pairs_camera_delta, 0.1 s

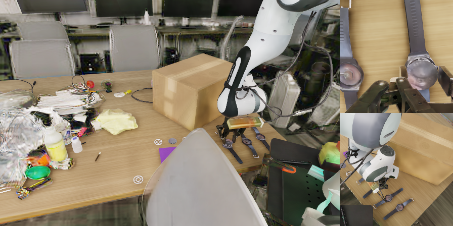R 281 134 1015, -2 84 55, -99 7 -15, 41. Camera 700, 3 -83 -55

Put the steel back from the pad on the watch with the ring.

position x=-2 y=+8 z=+6 rotation rx=+0.3 ry=+0.1 rz=+0.3 grip=-40
